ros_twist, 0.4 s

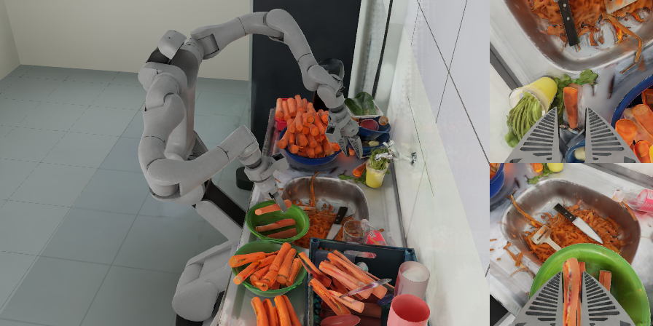R 150 -162 194, 37 24 -90, 57 -82 2, 33. L 394 192 216, 36 16 -92, -85 46 -26, 48. Base. Camera 288 -1573 1344, -16 81 -56, 98 19 0

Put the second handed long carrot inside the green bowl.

right_twist: {linear: {x: 0.010, y: -0.004, z: -0.048}, angular: {x: 0.08, y: 0.05, z: -0.07}}
right_gripper: {position: 0.000}
left_twist: {linear: {x: 0.025, y: 0.002, z: -0.068}, angular: {x: -0.02, y: -0.04, z: 0.02}}
left_gripper: {position: 0.049}
cmd_vel: {linear: {x: 0.000, y: 0.000}, angular: {z: 0.000}}
